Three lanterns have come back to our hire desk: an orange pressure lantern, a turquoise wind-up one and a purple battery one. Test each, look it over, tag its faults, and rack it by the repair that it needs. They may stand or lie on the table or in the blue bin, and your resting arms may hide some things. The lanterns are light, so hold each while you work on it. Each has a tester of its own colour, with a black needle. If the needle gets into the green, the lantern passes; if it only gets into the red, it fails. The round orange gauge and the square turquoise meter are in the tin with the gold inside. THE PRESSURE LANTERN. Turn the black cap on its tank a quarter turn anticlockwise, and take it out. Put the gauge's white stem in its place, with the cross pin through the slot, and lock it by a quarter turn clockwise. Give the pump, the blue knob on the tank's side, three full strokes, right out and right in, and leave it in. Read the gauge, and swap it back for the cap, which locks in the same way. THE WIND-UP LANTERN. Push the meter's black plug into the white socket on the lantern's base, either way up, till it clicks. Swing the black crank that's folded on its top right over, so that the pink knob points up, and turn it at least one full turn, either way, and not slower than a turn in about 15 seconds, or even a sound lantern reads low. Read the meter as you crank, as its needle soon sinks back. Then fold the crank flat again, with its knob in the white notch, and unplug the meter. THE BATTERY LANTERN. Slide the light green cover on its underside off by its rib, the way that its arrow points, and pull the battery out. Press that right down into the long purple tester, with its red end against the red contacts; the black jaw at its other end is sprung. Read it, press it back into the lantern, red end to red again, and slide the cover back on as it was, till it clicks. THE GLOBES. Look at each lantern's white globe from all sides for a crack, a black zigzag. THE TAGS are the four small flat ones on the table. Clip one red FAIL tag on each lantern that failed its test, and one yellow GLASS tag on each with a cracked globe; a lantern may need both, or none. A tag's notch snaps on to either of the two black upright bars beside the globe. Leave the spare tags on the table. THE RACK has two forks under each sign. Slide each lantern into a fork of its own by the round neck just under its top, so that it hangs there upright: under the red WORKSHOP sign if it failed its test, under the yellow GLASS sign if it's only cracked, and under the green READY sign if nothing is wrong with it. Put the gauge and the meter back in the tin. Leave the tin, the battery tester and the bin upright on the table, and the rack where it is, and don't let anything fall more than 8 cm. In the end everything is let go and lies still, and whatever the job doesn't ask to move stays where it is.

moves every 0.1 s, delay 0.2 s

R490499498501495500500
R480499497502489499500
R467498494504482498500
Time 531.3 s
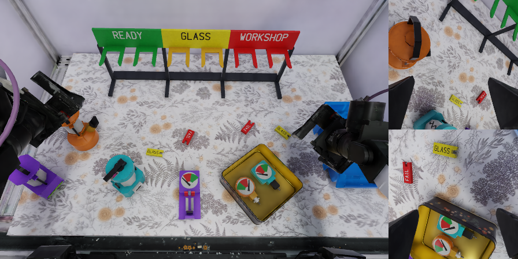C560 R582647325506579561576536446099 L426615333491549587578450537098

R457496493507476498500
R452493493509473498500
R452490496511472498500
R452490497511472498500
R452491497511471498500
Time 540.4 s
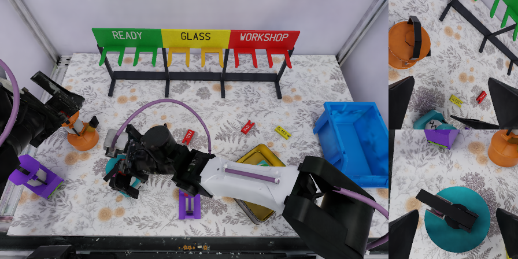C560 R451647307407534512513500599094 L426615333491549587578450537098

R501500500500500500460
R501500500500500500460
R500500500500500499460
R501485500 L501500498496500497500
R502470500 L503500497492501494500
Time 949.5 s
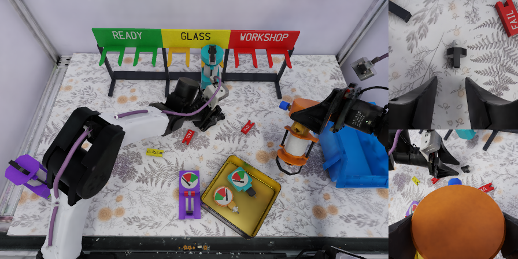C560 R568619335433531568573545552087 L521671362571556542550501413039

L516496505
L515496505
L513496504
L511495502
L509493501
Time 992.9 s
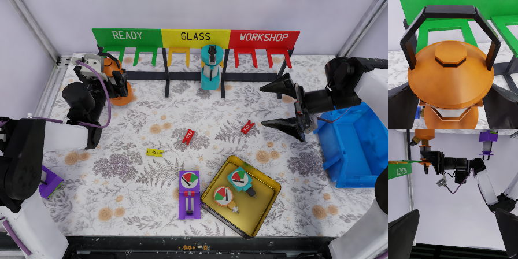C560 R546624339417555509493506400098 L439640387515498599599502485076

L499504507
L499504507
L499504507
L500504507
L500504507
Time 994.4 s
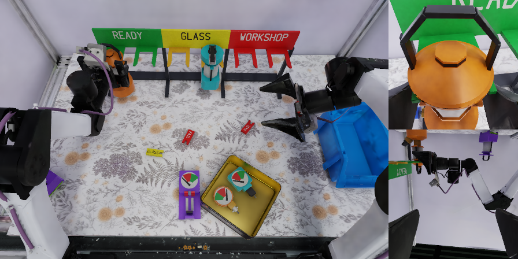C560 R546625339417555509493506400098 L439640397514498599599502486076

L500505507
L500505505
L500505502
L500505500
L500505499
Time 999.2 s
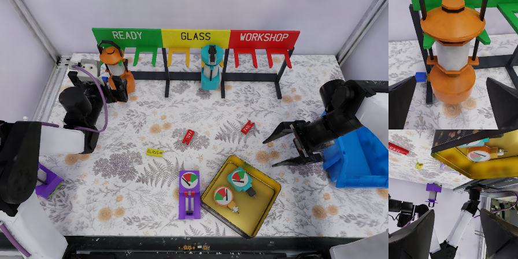C560 R552640312447585494533514406054 L437643383514501599599500486093

R511520456501474484484
R511519458501474484492
R512519459501474485494
R512517462501476487500
R511513470501481489500
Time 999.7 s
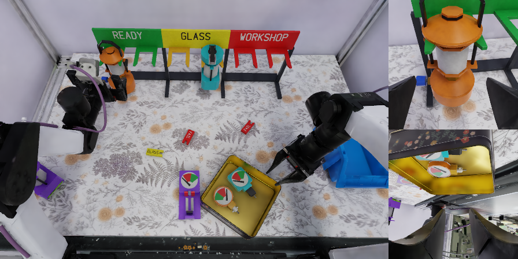C560 R553647299466593485560509420031 L437641383514499599599501486093

R510513477501485492500
R509514483500489493500
R508514485500491495500
R506513488501492495500
R505513489501493496500
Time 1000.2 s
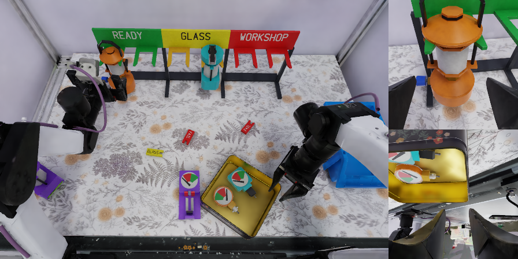C560 R555652291478595479574503433031 L437641383514499599599501486093

R504512489501493496500
R504512490501493497500
R504510491501494497500
R504508491501495497500
R504506492500496497500
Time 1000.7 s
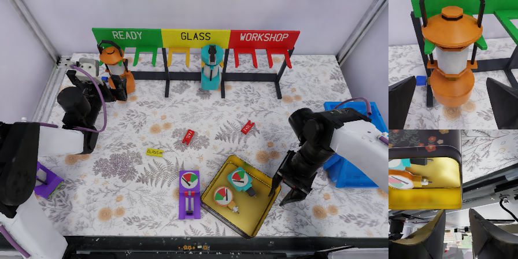C560 R556655290481596479578501437031 L437641383514499599599501486093

R504504492500497498500
R504503492500497498500
R504503492500497498500
R504503492500497498500
R503502493500498498500
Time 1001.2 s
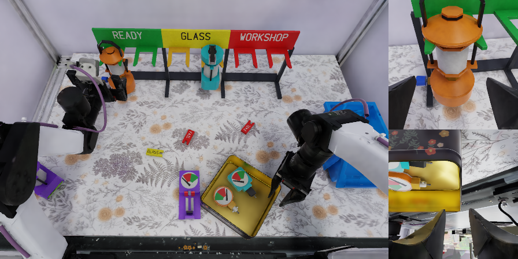C560 R556656289482596479579501438031 L437641383514499599599501486093

R502501496
hold
hold
hold
hold
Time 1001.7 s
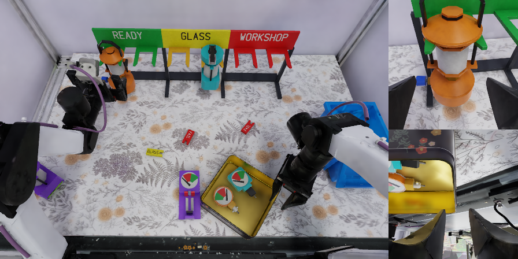C560 R557657288484596479580500440030 L437641383514499599599501486093

hold
R498502502499499500500
R495504504499498499500
R496509504
R497514504
R499518504
R500520503
R500519502
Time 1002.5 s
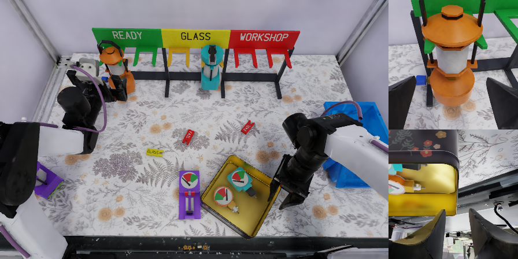C560 R556659288486597479582499442030 L437641383514499599599501486093

R499513504
R499511504
R499511503
R500513501
R500514500
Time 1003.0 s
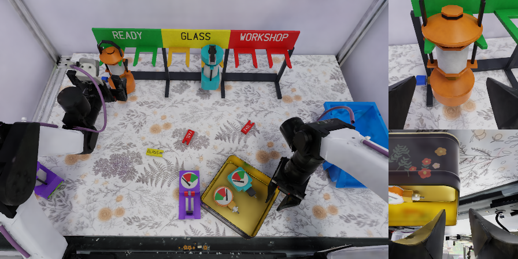C560 R556663288486597479582499442030 L437641383514499599599501486093

R500513501
R499510502
R499507502
R500504501
R500504500
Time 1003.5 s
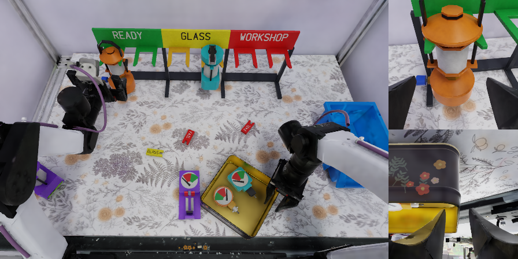C560 R556667288486597479582499442030 L437641383514499599599501486093

R500503499
R500503499
hold
hold
hold
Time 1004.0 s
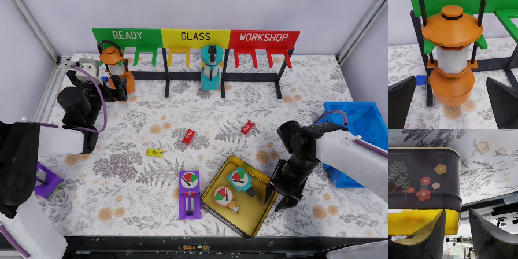C560 R556668288486597478582499442030 L437641383514499599599501486093

hold
R500500500500501500469
R500500500500501500469
R500500500500501500481
hold
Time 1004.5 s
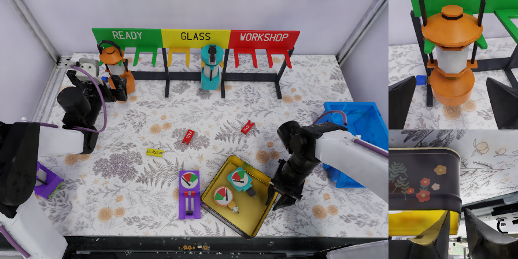C560 R556668288486596478582499442011 L437641383514499599599501486093

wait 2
R506500501500505500498
R513499502500509500498
R519499503500513500498
R523499504500515500498
R518499504501511499498
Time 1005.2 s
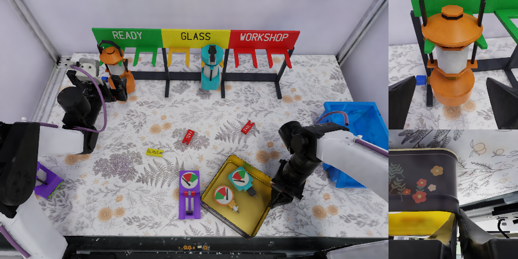C560 R557668288484596477579499439002 L437641383514499599599501486093

R516499504502509499498
R514499504502508498498
R515499504502508498498
R514499504502507498498
R513499504502506498498
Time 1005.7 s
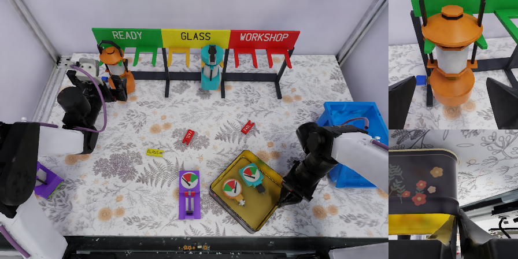C560 R563668289480596479569498427002 L437641383514499599599501486093

R512499503502506498498
R514499503502506498498
R514498503502507498498
R513498503502506498498
R510498503503504497498
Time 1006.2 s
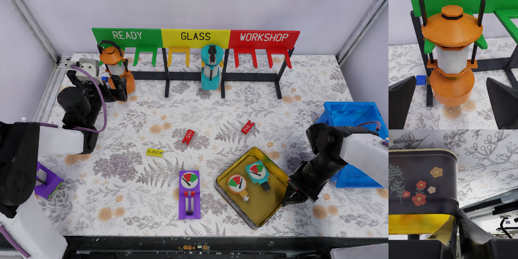C560 R566668289478596480563498423002 L437641383514499599599501486093

R507498502502502497498
R506498502502501498498
R506498503502500498498
R506498503502500498498
R505499503502500498498
R504499502502500498498
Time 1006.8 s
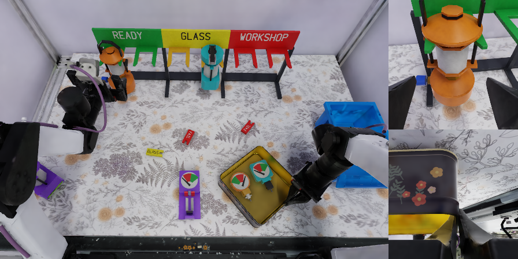C560 R567668290478596481560498420002 L437641383514499599599501486093

R503499502
R502499502
hold
hold
hold
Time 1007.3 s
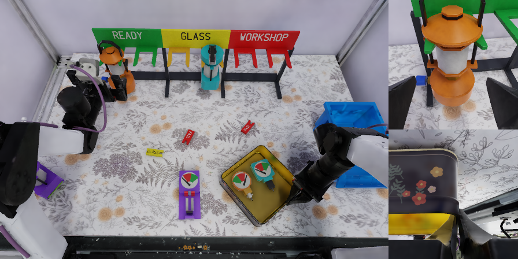C560 R568668290479596482560498420002 L437641383514499599599501486093

R501500501501499500528
R501500501501499500528
R499500501500500500524
R497499501
R497499501
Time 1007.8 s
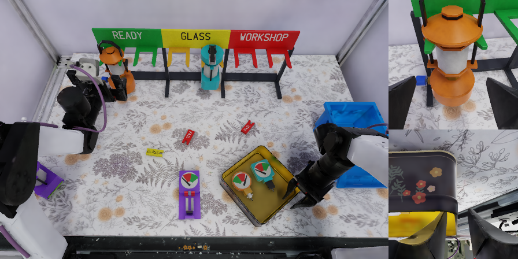C560 R569668290481597483560497420029 L437641383514499599599501486093

R497499500
R497499500
R497497500 L495497490497497498500
R497496500 L490495480494493496500
R498495500 L484492467491488493500
R498494501 L479487455490484491500
R498493501 L481488459491485491500
R498492500 L480494459489484491500
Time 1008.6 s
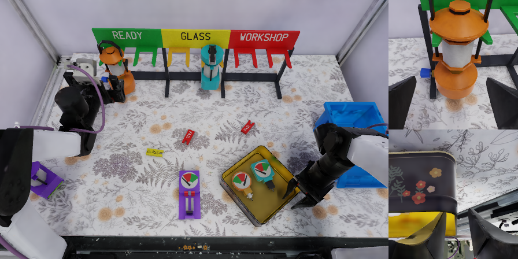C560 R569668290481597483560497420029 L434640379509504600600499492093

R499491499 L480504457486483490500
R498492498 L483513457485485491500
R498491498 L483510454486484491500
R498492498 L483509452486483492500
R498492498 L485512455486484492500
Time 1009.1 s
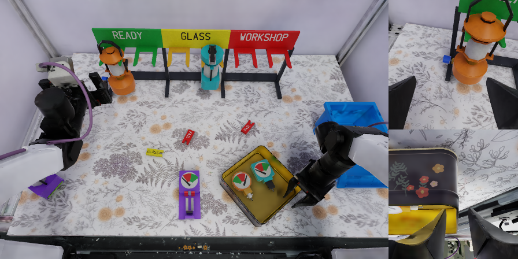C560 R569667291481597484560498420029 L426631367490511599599490511093

R498491499 L483511452486483493500
R498491498 L481513450486482493500
R498491499 L482516452486482494500
R499491498 L481515450487481495500
R498490498 L481515449487481496500
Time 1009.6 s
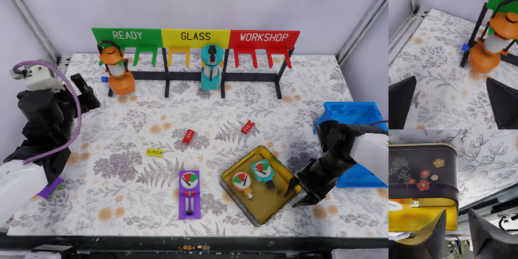C560 R569665291481597484560498420029 L419626353473520594594485531093

R498490498 L481515450487481496500
R498490498 L480511449488481497505
R498490498 L479508448489480498500
R498490497 L479505451490480499500
R498490497 L479502451492480500500
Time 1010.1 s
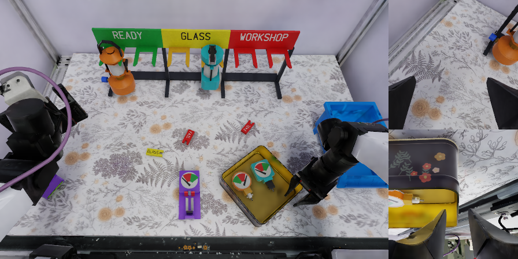C560 R569663291481597484560498420029 L411626336453532582584487553098

R498490497 L478500450493479501500
R498490498 L478502450493480501500
R498489498 L477506449494479503500
R498489498 L477510450494479504500
R498489497 L479514452495480505500
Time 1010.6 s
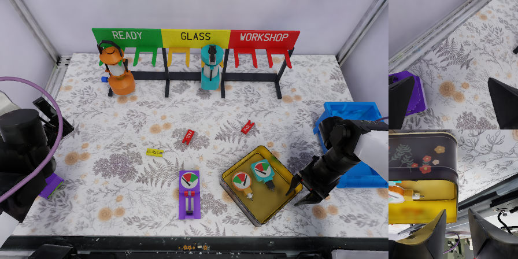C560 R569661291481597484560498420029 L405625322438536570572491569098

R498491497 L484515462495485504500
R498492497 L485523470494488504500
R498493497 L486530476494490503500
R498493498 L486534480493492503500
R499493498 L488529482495493503500
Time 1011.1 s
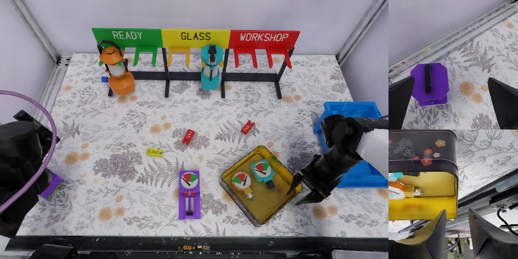C560 R569659291481597484560498420029 L399624311426534558560494580098

R499493498 L488521485498493502500
R498493498 L489517488499494502500
R498494498 L490516489499494502500
R498494498 L490518489498494503500
R498494498 L491518489498495503500
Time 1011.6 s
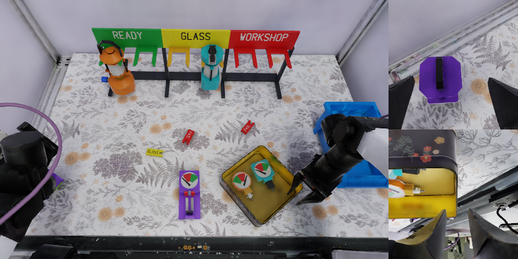C560 R569658291481597483560498420029 L397631308423536554556497583098

R498494498 L491517489498495503500
R498495499 L492513490498495503500
R499497499 L494510491498496502500
R499498499 L495510491497496502500
L495511491497497502500
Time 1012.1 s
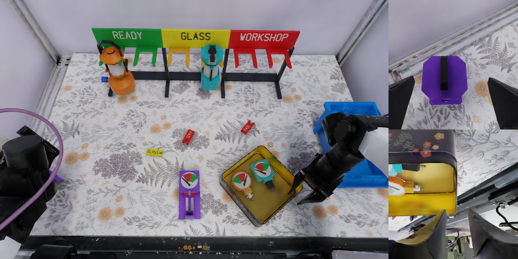C560 R569657290481597483560498420029 L395633307422534552554497584098

L495511491497497502500
L496510492497497502500
L497505495
L498501498
hold
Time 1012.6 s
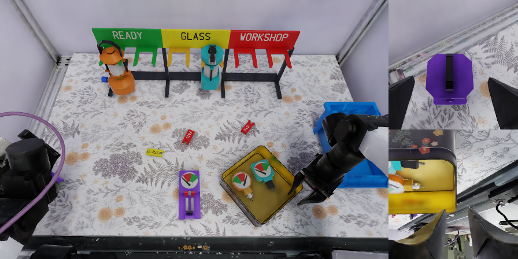C560 R569656290480596482560497420029 L394636305420534549553500585098

hold
hold
hold
L498509502
L495516504500499500500
L496515504
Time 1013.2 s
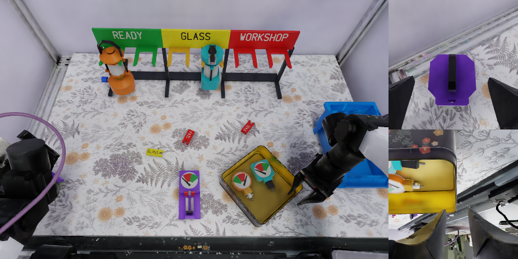C560 R569656290480596482560498420029 L394636305419534548552500586098

L495512507
L496508510
L495509510502502499500
L498506510502503499500
L500504511502504499500
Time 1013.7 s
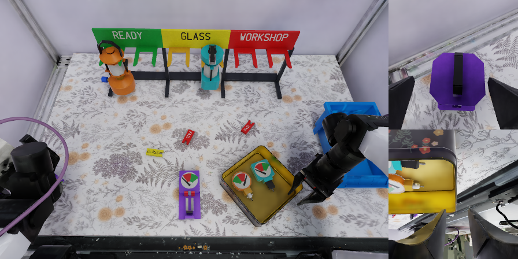C560 R569656290480596482560498420029 L390642304417534544548503588098

L500504511502504499500
L499506510502504498500
L499507510501504498500
L500507510502504498500
L501505510502505498500
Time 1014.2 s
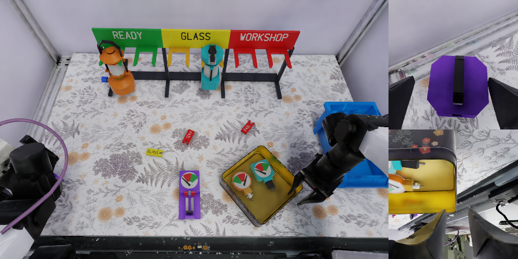C560 R569656290480596482560498420029 L388644305417533544547503588098

L502503509502505498500
L503500508502504498500
L504499508501504499500
L504500507501504499500
L504500507501504499500
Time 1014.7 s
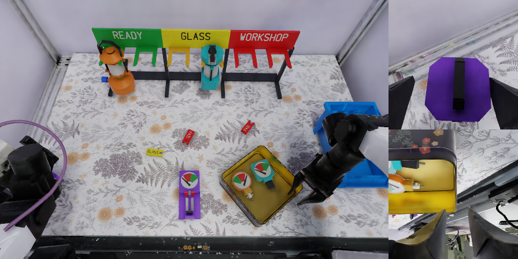C560 R569656290480596482560498420029 L387646306417533545548502588098

L504500506501503499500
L503500504
L502501502
hold
hold
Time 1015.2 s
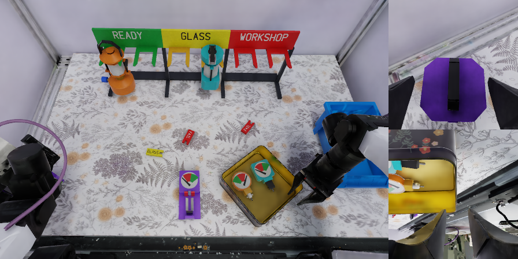C560 R569656290480596482560498420029 L388646307418533547550501587098

hold
L500500500500500500460
L500500500500500500460
L500499500500500500460
L500500499500500500460
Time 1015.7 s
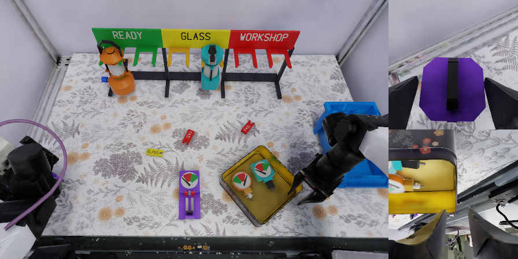C560 R569656290480597483560498420029 L388646308419534547550501586080

L500500499500500500460
L500500499500500500460
R497498501502495503500 L500485499
R493496503503491506500 L501470499
R493496503503491506500 L501469499
R490494504505486509500 L512462502505508498490
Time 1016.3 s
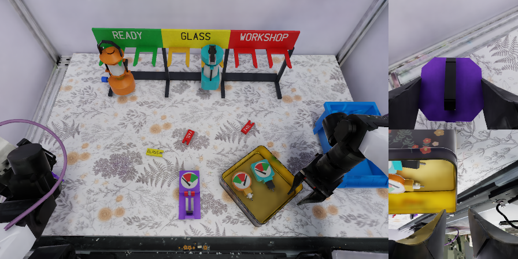C560 R569656290480596483560498420029 L388646307419534547551501586072

R486493504505482511500 L523461505509515495490
R483492505507477513500 L534463506511522494490
R480490506508475515500 L538464508512525493490
R480490504508474516500 L540469508512526493490
R480490504509473516500 L541473507511526493490
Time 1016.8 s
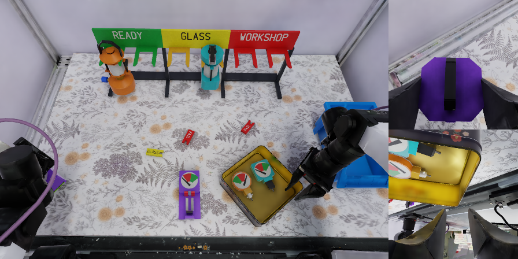C560 R566653293473595487572510431029 L394638306427536559562496579072

R480489503509473516500 L543472507511527493490
R479489502509473516500 L544470507512527493490
R479488502509473516500 L545469507513528493490
R479488502509474516500 L545466507514528493490
R479488501510474517509 L546464507515528494490
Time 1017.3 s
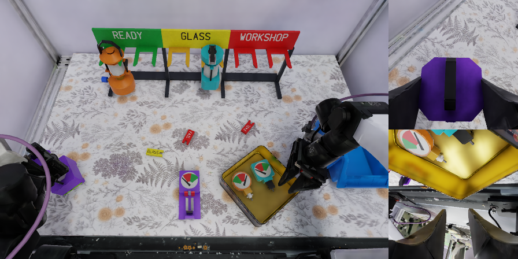C560 R560649297461591489586532460029 L410635307455536582583483553072

R479488501510474517509 L547463507516529494490
R479488501511474517513 L549463506516529494490
R479488502512475517507 L549462505517529494490
R478488502512475518510 L550462505517529494490
R478487502512475518506 L550461505518530494490
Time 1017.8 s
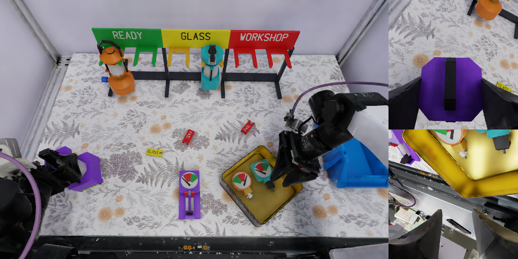C560 R554646299451587490587548487041 L423630308482530594593473526072

R478487502513475518510 L550460505519530494490
R478487502514476518507 L550459504520530495490
R478487502514477518511 L551459503521531495490
R477486503514477519507 L552458502522531495490
R477486503515477519511 L552458502522531495490
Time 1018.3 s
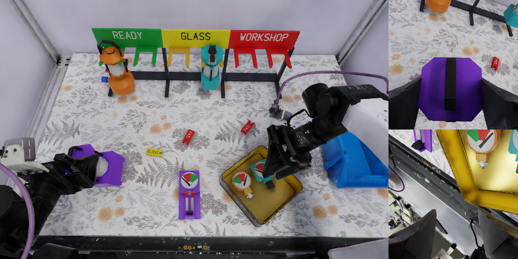C560 R549642302440580489577561519055 L439626308514522597594467494072

R477486503515477519507 L552457502522531496490
R477486502516478520511 L551457501522531496490
R476485503516479520507 L550456499523531496490
R476486503517479520511 L549455497524531496490
R476485503517480520507 L549454495525531496490
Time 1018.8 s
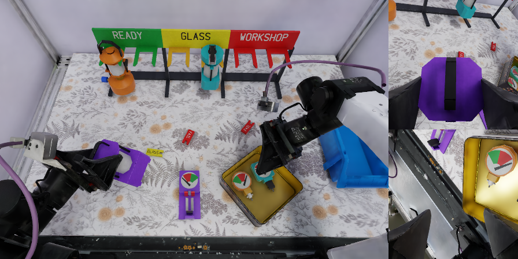C560 R543638305431571488558565548070 L454623309545511588585466460072

R476484504518480521511 L548454494526531496490
R476484504518481521507 L547455493526531496490
R476484504519481521511 L546456492526531496490
R475484504519482521507 L544456491527531496490
R475483504519482522509 L543457489527530496490
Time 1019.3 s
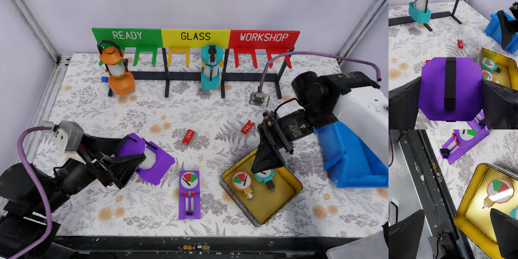C560 R537634307422561486534560572085 L470619310572501569566470431072

R475483504519483522506 L542455488528530496490
R475483504520484522500 L542453488530530495490
R475483504520485522500 L541451490530530495490
R475482505521485523500 L529451492528522494490
R475481507522486524500 L517452491524515494490
